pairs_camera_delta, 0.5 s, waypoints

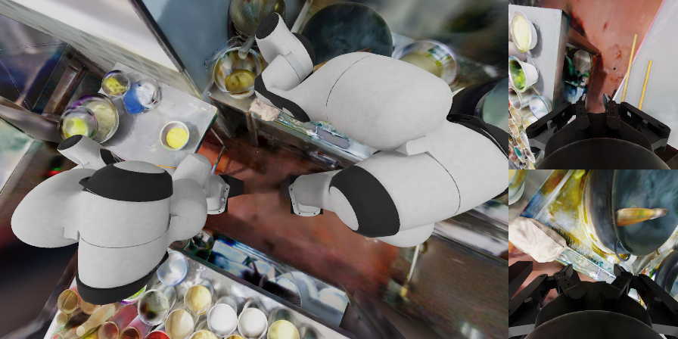R 180 -352 695, 45 4 89, 87 -24 -43, 85. L -551 76 765, 2 49 87, 11 -87 48, 35. Camera 864, -7 -12 -99

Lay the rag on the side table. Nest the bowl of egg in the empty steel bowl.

R: position x=-96 y=+97 z=+36 rotation rx=+5.1 ry=+7.9 rz=-35.6 grip=+1 | L: position x=+38 y=-148 z=+5 rotation rx=+1.8 ry=+3.2 rz=+24.3 grip=+1
